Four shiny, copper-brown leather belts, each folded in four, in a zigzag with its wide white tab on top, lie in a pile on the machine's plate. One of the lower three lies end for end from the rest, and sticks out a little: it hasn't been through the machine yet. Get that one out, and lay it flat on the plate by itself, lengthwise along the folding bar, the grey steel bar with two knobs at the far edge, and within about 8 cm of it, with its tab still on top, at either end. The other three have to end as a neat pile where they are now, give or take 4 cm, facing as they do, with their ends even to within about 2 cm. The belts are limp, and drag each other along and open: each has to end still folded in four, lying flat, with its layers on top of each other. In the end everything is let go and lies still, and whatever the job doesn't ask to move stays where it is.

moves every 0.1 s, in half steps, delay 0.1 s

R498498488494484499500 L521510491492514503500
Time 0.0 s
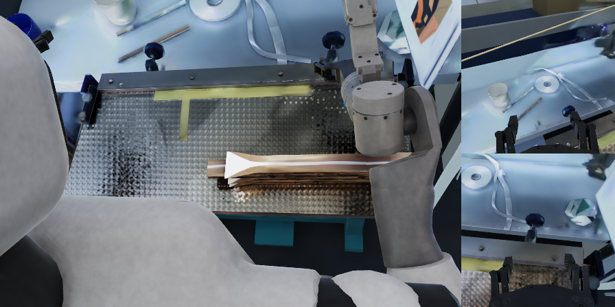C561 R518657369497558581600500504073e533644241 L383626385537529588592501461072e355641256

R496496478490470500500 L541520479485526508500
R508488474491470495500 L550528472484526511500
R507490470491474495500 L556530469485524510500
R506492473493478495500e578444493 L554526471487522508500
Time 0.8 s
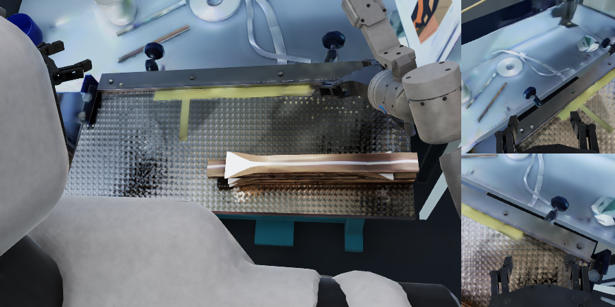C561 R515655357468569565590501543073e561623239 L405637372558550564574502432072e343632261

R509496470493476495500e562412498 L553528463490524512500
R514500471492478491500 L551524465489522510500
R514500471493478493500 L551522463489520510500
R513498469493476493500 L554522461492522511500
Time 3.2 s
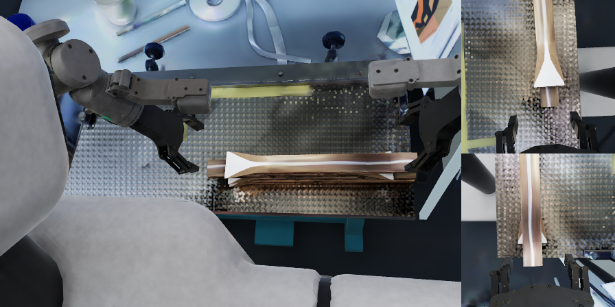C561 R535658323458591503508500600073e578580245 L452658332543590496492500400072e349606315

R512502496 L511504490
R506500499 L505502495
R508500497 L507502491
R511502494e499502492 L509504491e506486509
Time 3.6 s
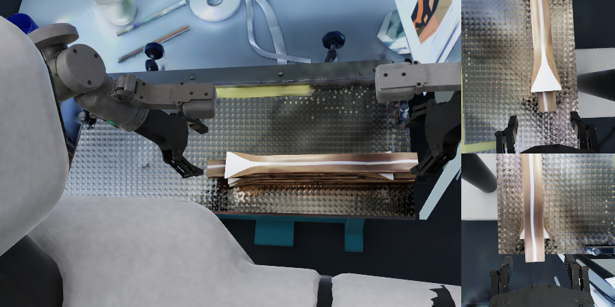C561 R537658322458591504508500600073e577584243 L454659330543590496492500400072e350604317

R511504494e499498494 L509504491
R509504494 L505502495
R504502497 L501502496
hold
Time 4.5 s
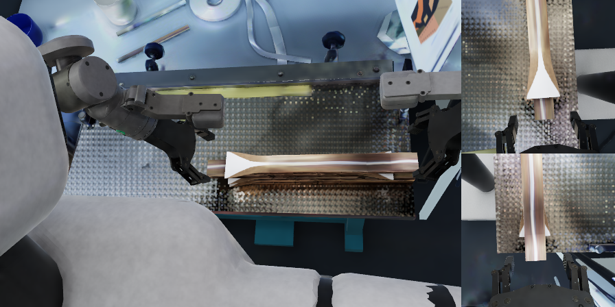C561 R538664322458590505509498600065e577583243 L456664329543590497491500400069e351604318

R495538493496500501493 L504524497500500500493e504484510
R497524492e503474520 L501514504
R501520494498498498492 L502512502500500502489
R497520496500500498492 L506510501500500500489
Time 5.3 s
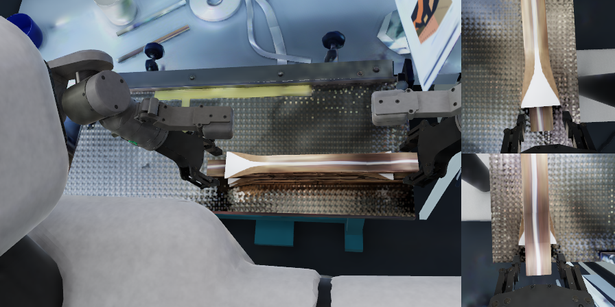C561 R536672322458590505509499600051e578574250 L457670328542590496491500400051e352603319

R499516496 L500514502
R501514494498500500495 L502510502500500500495
R501508496498500500495 L500506500500500500495
R502504498500500500469 L500504500500500500469e501478508
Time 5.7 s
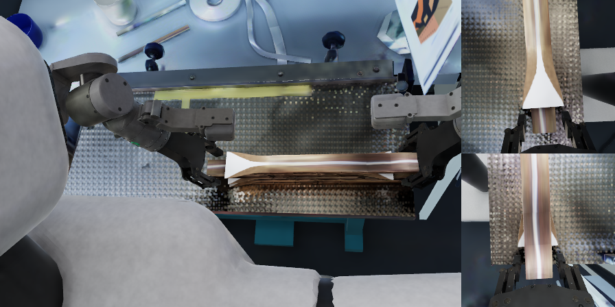C561 R536674321457590504509500600047e578573252 L457672329542591497491500400047e353601320

R500502498500500500471 L500504500500500500471e502474510
R500502498500500500482 L497500507502500500482
R498502498500500500487 L499500504500500500488
R498502498500500500487 L499500504500500500488
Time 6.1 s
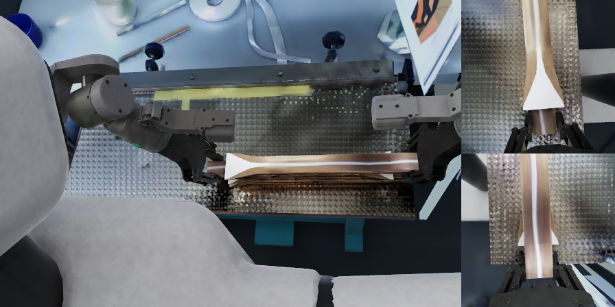C561 R536674321458590504509499600032e578573252 L458672328543590496491500400031e353599321

R498500498500500500487 L499500504500500500488
hold
hold
hold
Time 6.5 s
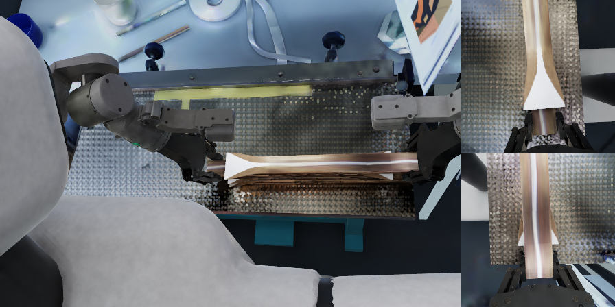C561 R536674321458590505509499600032e578573252 L457672328543590496491500400031e352598321

hold
L492500501
L486498502
L488498500
L489498498
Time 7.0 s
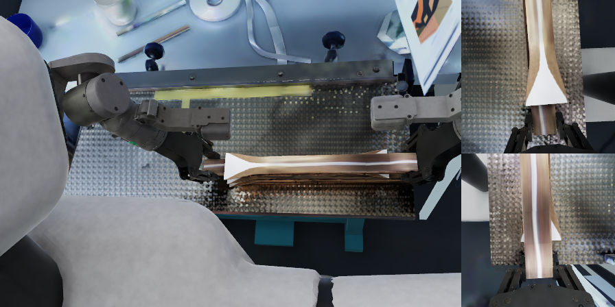C561 R536674321458590504509499600032e578573251 L456672329543590496491500400032e351597320

L487498496e492476501
L485498496e492472499
L484498499
L491500495
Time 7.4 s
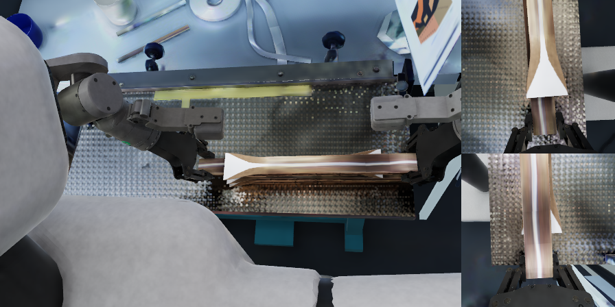C561 R536674321457590504509499600032e578573251 L453672330543590497491500400032e349594320

L497500494
L499500494
L499500494
L501500494
L501500494
L501500494
L501500496
L501500496
L501500496
L501500496
hold
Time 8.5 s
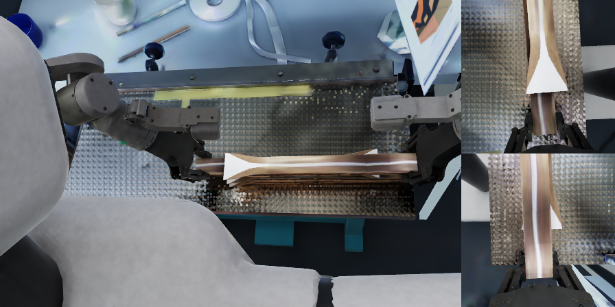C561 R536674321457590504509500600032e578573251 L452672329543590496491500400031e348593319

hold
hold
L476500500
L452500504
L431500511
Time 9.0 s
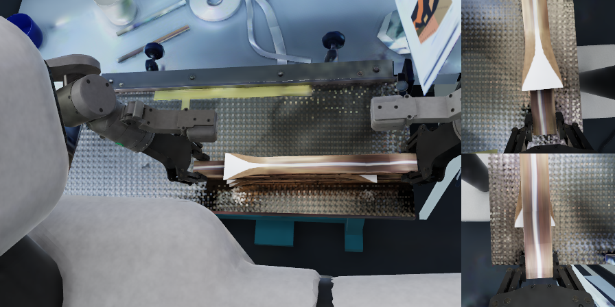C561 R536674321457590504509500600032e578573251 L447672328543590495490499401031e344591315

L424500516
L428500518
L428500518
L426500516
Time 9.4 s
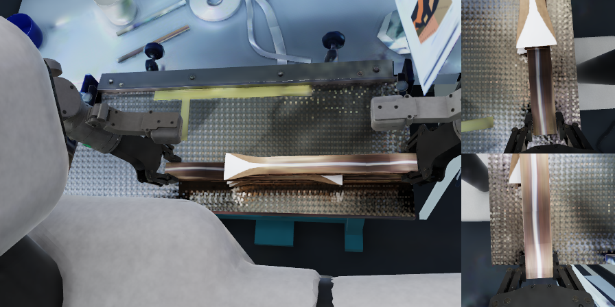C561 R536674321458590504509500600032e578573251 L434672329543590495489499401032e336587306

L428502516
L428504516
L424504516
L426506516
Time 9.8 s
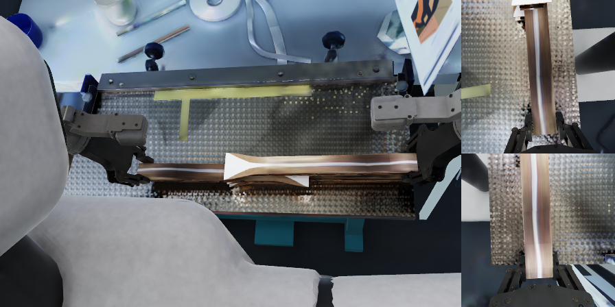C561 R536674321458590504509500600032e578573251 L420672330543590494489499401031e329584295

L426506518
L424506518
L426506518
L426506516
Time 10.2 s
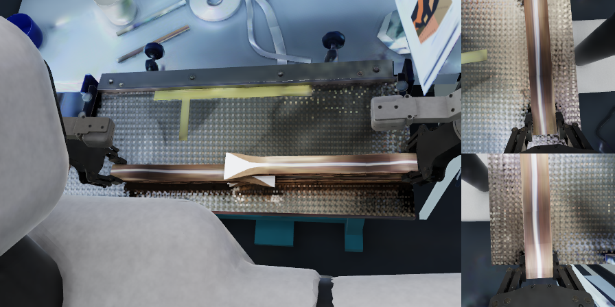C561 R536674321458590504509500600032e578573251 L405674332543590494489499401031e324583283

L424506516
L426506516
L426506516
L422506517
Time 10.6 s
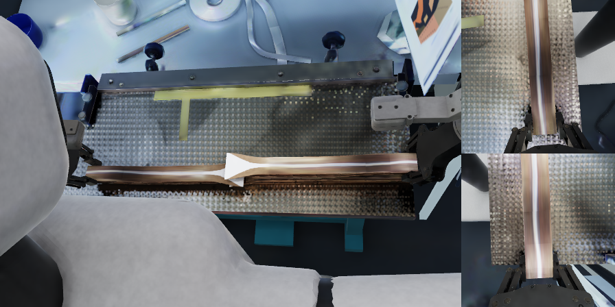C561 R536674321458590504509500600032e578573251 L393675333543590495489499401031e323582277

L437506514
L459504521502488502490
L472502525502484502490
L483502535502478502490
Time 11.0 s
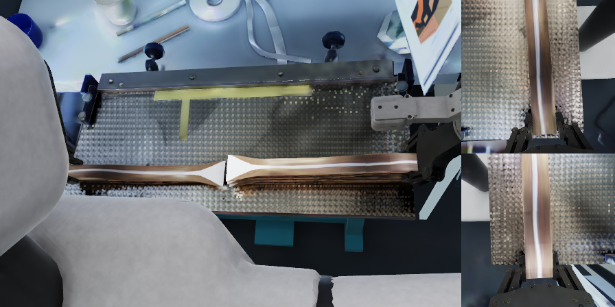C561 R536674321458590504509500600032e578573251 L384676336543590498497499400032e322582274

L497502543502476502490
L519502554502486502490
L534500561
L526498550
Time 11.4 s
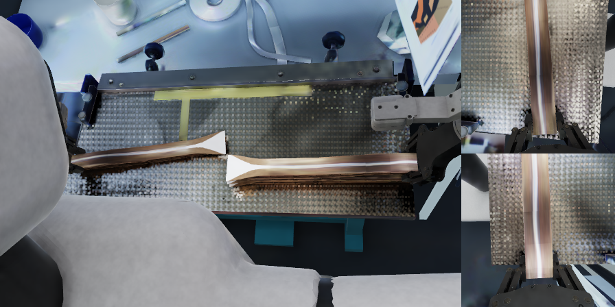C561 R536674321458590504509500600032e578573251 L389676345543590501505498400032e324582281

L523500553504504501490
L527500565504506501490
L528498562504508499490e521524553
L523498565502508500490e522528551
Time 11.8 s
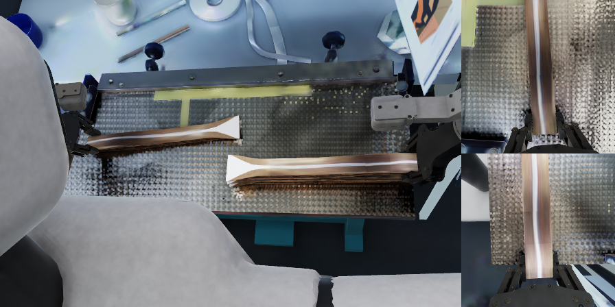C561 R536674321458590504509500600032e578573251 L394676354542591500500500400032e327584292

L521502566500508500490
L518500564502510500490
R500500500500500500521 L511500557504508499490
R500500500500500500521 L508500551504504501490
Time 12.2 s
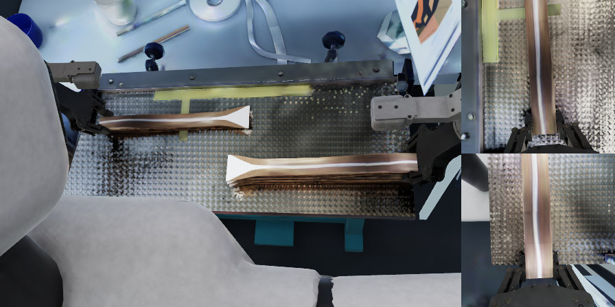C561 R536674321458590504509500600035e578573251 L398677364543590496492499400032e332588302

R500500500500500500516 L507500543504504501490
L505498534
L501498528
L500500526502500500490
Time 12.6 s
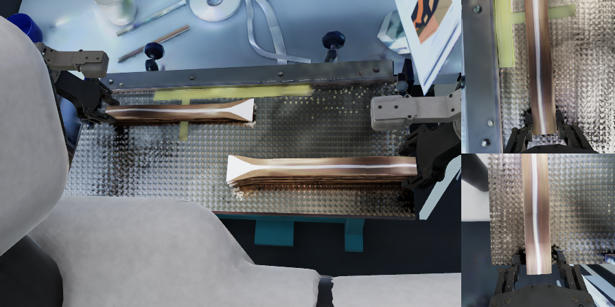C561 R536674321458590504509500600051e578573251 L400678369542591495490499401031e336589307

L502500526
L502502524502500500490
L502502522
L499500516
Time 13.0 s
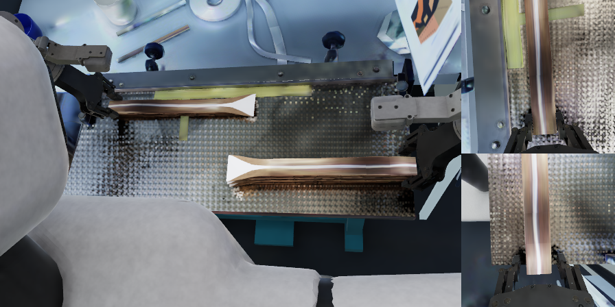C561 R536674321458590504509500600051e578573251 L401678373542590494489499401031e338589309

L497500509502500500520
L497500505502500500520
L497500505502500500515
L497500505
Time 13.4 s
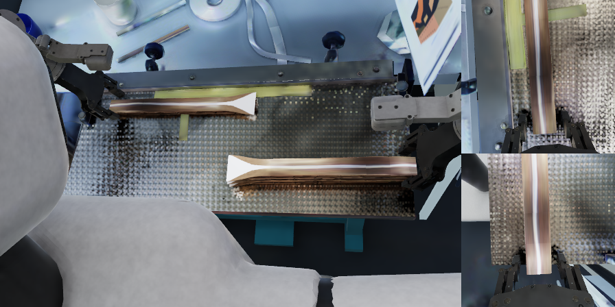C561 R536674321458590504509500600051e578573251 L401678373543590494488499401050e338590310

L497500505
L495500505
L495500507
L497498505
L497498505
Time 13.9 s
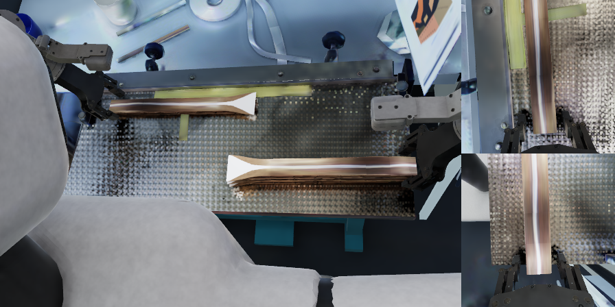C561 R536674321458590504509500600051e578575250 L401678373543590495488500401050e338589310

L498500502
R508470499 L494470503
R516440499 L490438502
R512422510e493574444 L489420506
R512418514 L489422506
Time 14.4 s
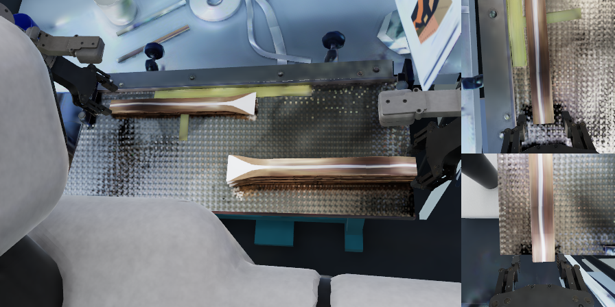C561 R539665320458591503509501600051e578582244 L399669373542590495488499401050e337587308

R507454507 L495454505
R501486506 L499482504
hold
hold
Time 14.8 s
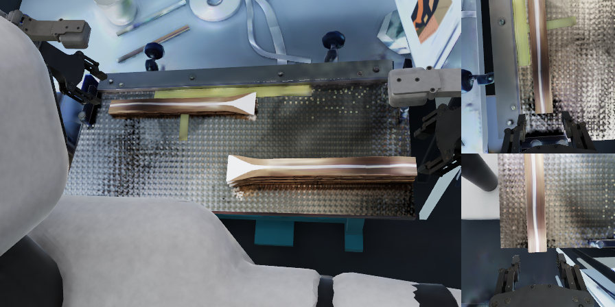C561 R540659321458590504509500600051e577586240 L398663374543590495489500401050e336585307

hold
hold
hold
hold
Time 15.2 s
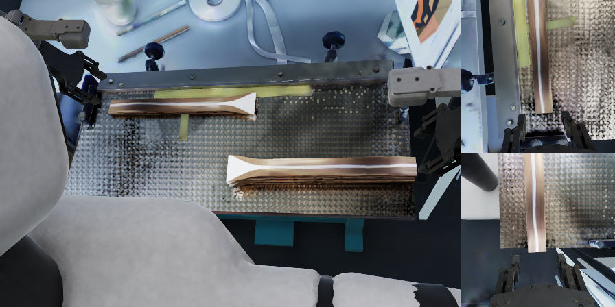C561 R540659321458590504509500600051e577586240 L398663374543590495489500401050e336585307

hold
hold
hold
hold
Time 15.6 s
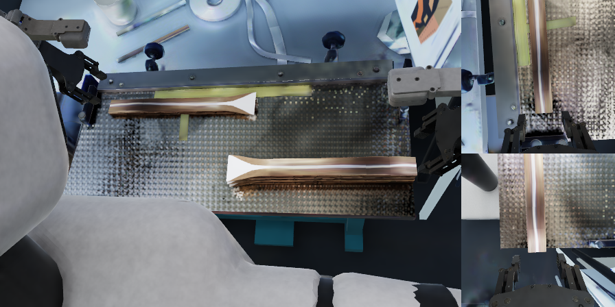C561 R540659321458590504509499600051e577586240 L398663374543590495489500401050e336585307

hold
hold
hold
hold
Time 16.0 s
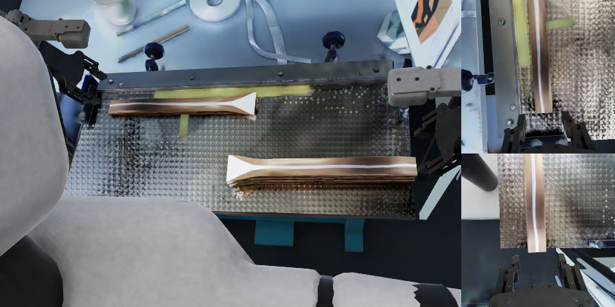C561 R540659321458590504509499600051e577586240 L398663374543590495489500401050e336585307

done
